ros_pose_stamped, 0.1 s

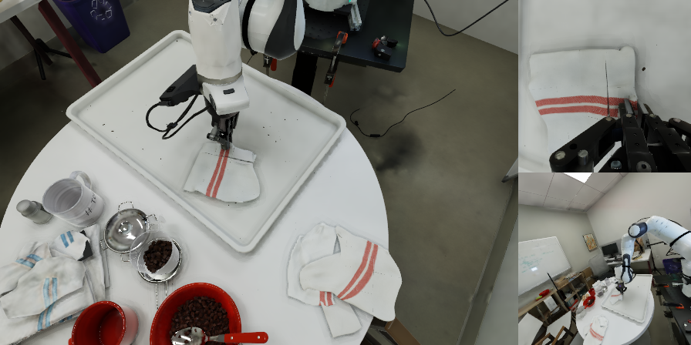R 552 -115 45, 17 2 -98, -98 7 -17, 9. Camera 892 84 636, -44 -15 -89, -32 95 0
pose: {position: {x: 0.5515, y: -0.1149, z: 0.0445}, orientation: {x: -0.679, y: 0.729, z: -0.050, w: 0.072}}
gripper: {position: 0.0092}

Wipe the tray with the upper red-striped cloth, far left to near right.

pose: {position: {x: 0.5477, y: -0.1142, z: 0.0454}, orientation: {x: -0.678, y: 0.730, z: -0.047, w: 0.070}}
gripper: {position: 0.0001}
